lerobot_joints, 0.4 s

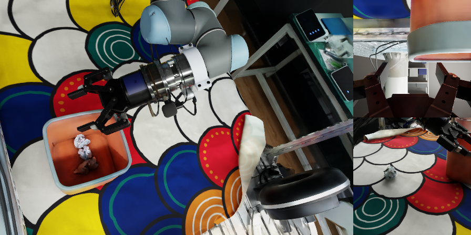R joints -5 -71 105 -129 -153 -97, 560 -244 162, -2 -89 -45, 100 -2 0, 76. Camera 773 -317 659, -24 50 -83, 39 83 39
{"j1.pos": -5.4, "j2.pos": -71.1, "j3.pos": 105.1, "j4.pos": -129.2, "j5.pos": -152.8, "j6.pos": -97.2, "grip.pos": 87}

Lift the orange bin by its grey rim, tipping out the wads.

{"j1.pos": -5.5, "j2.pos": -69.0, "j3.pos": 106.8, "j4.pos": -133.2, "j5.pos": -152.8, "j6.pos": -97.3, "grip.pos": 87}
